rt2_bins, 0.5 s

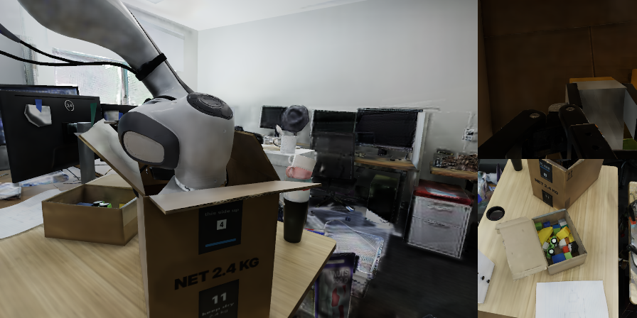R 476 -235 68, 19 31 -93, 82 -57 -3, 33. Camera 136 -593 382, 80 57 -20, 59 -81 5

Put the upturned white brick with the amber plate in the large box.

0 128 128 128 128 128 128 119
